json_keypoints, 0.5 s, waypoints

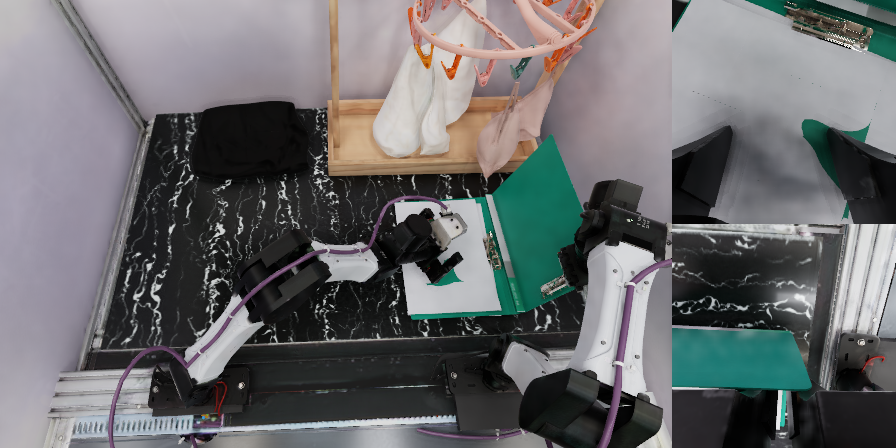R 142 -431 191, 3 -49 -87, -100 -5 -1, 6. L 287 -240 23, 33 -82 -46, -93 -37 0, 91. Camera -104 20 899, 48 -1 -88, -4 -100 -1
{"right": {"points": [137.9, -371.5, 295.3, 154.7, -429.8, 190.9, 128.5, -431.2, 190.8]}, "left": {"points": [247.8, -140.7, 78.4, 236.0, -260.4, 23.6, 338.8, -219.0, 23.1]}}

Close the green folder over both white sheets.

{"right": {"points": [133.9, -367.4, 292.8, 146.3, -424.5, 187.5, 126.3, -425.3, 187.5]}, "left": {"points": [243.1, -143.9, 69.0, 231.3, -262.4, 11.5, 334.2, -220.3, 11.1]}}
